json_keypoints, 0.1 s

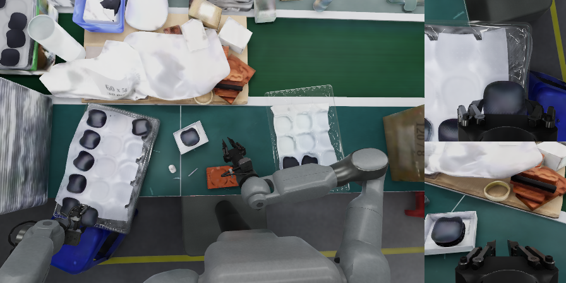R 404 38 107, 64 23 -73, 33 -94 0, 23. L 126 596 141, 0 0 -100, -97 25 0, 76. Camera 322 153 1128, 8 -6 -100, -5 -100 5
{"right": {"points": [327.4, 10.5, 195.0, 397.3, 57.7, 106.9, 411.6, 17.4, 107.0]}, "left": {"points": [126.5, 595.5, 260.5, 80.0, 607.5, 140.6, 172.7, 584.0, 140.5]}}

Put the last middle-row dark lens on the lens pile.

{"right": {"points": [327.4, 10.4, 195.1, 397.3, 57.8, 107.2, 411.6, 17.2, 107.2]}, "left": {"points": [134.0, 584.7, 260.2, 93.5, 595.4, 140.3, 174.3, 574.4, 140.2]}}
